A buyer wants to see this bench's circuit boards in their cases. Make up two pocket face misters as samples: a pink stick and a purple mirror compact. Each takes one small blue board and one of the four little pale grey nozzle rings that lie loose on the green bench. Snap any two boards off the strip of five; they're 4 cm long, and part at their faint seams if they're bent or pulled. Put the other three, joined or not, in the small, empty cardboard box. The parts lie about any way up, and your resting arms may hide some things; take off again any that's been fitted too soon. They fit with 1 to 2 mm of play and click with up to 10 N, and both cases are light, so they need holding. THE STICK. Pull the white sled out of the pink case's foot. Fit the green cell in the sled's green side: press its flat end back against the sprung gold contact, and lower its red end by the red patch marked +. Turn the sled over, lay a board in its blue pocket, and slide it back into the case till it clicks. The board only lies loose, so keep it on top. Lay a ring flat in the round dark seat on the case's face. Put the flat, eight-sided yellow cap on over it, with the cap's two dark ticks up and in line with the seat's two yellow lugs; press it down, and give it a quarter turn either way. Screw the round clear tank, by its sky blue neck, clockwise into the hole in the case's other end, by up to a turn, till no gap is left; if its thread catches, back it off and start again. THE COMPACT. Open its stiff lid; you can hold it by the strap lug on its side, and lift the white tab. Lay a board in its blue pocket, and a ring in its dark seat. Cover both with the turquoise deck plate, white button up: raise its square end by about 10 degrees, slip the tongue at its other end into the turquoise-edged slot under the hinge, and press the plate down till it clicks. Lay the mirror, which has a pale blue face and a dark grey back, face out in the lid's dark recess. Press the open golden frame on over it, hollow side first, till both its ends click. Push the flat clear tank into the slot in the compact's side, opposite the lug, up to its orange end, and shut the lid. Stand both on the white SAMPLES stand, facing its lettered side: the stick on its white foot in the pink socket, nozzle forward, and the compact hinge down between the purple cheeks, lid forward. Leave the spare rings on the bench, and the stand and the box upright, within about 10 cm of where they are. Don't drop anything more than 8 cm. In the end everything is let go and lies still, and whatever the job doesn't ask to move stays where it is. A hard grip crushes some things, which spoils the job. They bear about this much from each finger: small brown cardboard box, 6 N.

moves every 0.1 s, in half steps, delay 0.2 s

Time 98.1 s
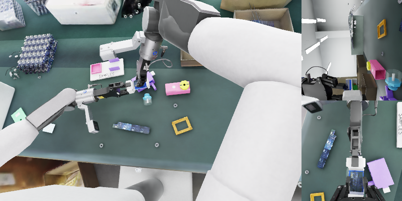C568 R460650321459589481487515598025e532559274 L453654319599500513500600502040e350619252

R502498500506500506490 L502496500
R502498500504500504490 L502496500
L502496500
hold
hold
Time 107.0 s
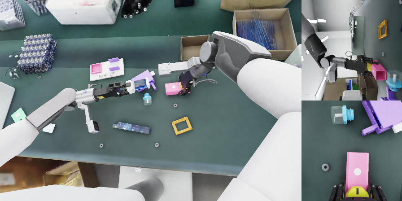C568 R498682325458591498497500600041e548576264 L453654319599500513500600502040e350619252

R500500500500500500488
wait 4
R500492500
R500484500
R496462500
R490444500500496500490
R476420503502492500490
R468406504502488500490
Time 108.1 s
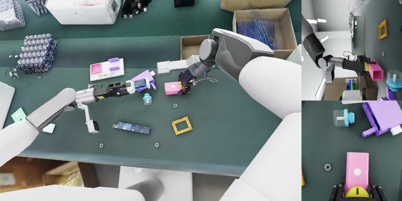C568 R497678325458591498496501600041e549573264 L453654319599500513500600502040e350619252

R462406502502486500490
R464414504504488498490e502474496
R470440501502490498490e500486498
R478460503502494500490
R492484500
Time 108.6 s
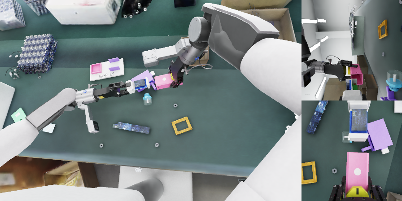C568 R490657325459591494486501599041e550565263 L453654319599500513500600502040e350619252

R498492500
hold
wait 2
R498500500
R496500500
R490500498
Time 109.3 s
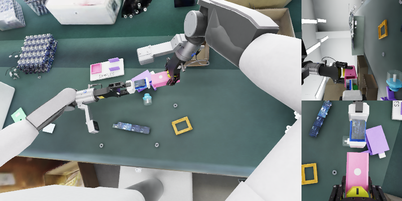C568 R488654325460591494485500599041e549564263 L453654319599500513500600502040e350619252

R486500497502500500490
R484500497
R486498499
R486498499
R484498499
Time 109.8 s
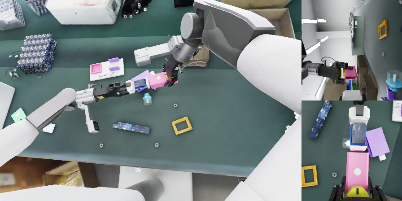C568 R485654324460592494485499599041e549563263 L453654319599500513500600502040e350619252

R482500497
R480500497
R478500497
R476500497
R482500497
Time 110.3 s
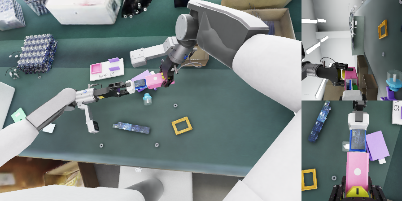C568 R482654324460592495485499599041e548563264 L453654319599500513500600502040e350619252

R484500497
R478500495
R478498495
R478498495
R480500497
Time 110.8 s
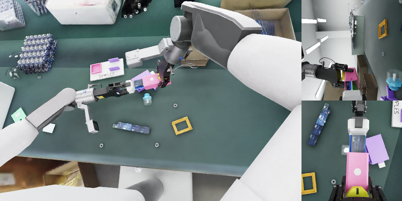C568 R478654323460592495485499599041e547563265 L453654319599499513500600502040e350618252

R484500497
R484500497
R480500497
R482500497
R482500497
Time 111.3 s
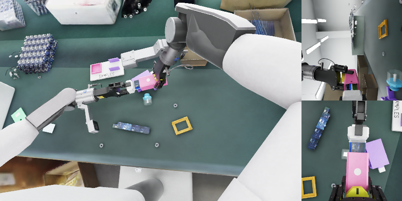C568 R475654323461592495485499599041e546563266 L453654319599500513500600502040e350619252

R480500495
R482500497
R482500497
R480500497
R484500497
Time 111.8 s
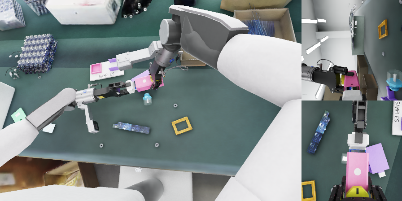C568 R472654322460592495485499599041e544563267 L453654319599500513500600502040e350619252

R484500497
R482500497
R482500497
R480498495
R476498493
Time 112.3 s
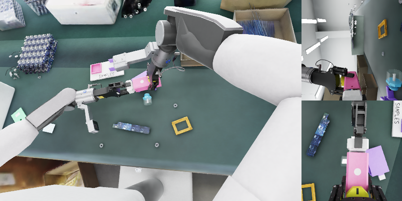C568 R470655322461592495485499599041e543564268 L453654319599500513500600502040e350618252

R474496493
R482498495
R482498495
R480498495 L504498498
R480496493 L504498498
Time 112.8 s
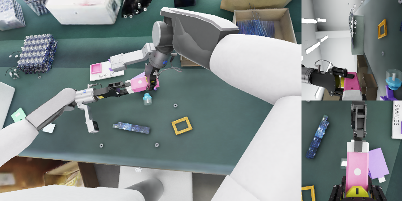C568 R468655322461592495486499599042e542564269 L452654319599500514500600502040e350618252

R482496493 L506498498
R482496495 L506498498
R482496495 L506498498
R482496493 L506498498
R484496493 L506498498
R484496493 L506496498
R484496493 L506496498
R488496495 L506498498500502500514
R494498496 L506498498500502500513
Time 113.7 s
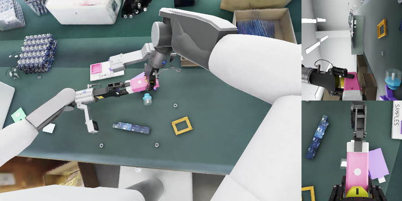C568 R467655322462592495486499599041e542564269 L452654319599500514500600502040e350618252

R502500500 L504496500500500500510
R512502503
R510502506 L498500504
R506502504 L502500504
L510500506
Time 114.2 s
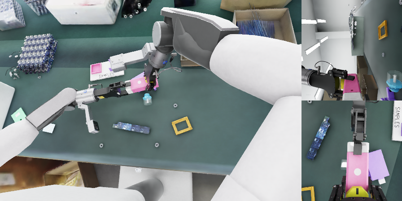C568 R468655322460592495485499599041e542564269 L453654318599500513500600502052e350619252

L518500507500498498500
L514500507
L512500505
L510500508
L512498507
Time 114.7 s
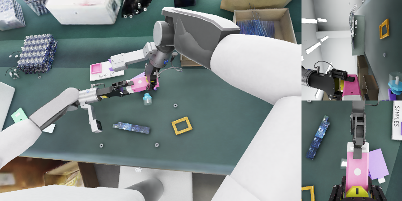C568 R468655322460591495485499599041e542564269 L456654319599499513500600502052e352620253

L512500505498498500500
L508500504
L508498504
L510498504
L508500504
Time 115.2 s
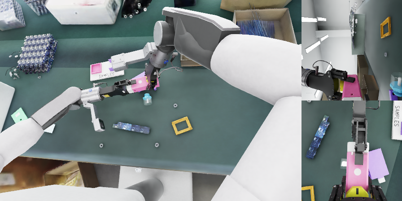C568 R468655322460591495485499599041e542564269 L459654320599499514500600501052e354620253

L502500504
hold
hold
L500498502500498500476
L500500502500498500476
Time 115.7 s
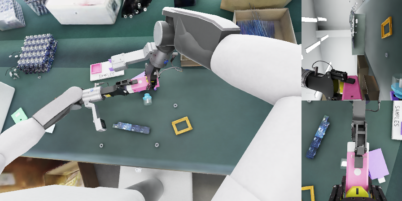C568 R468655322460591495485499599041e542564269 L460654320599499514501600501052e354621254

L500500500500500500485
L500500500500500500489
L500500500500500500489
L500500500500500500489
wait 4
R500500500500500500515
R500500500500500500515
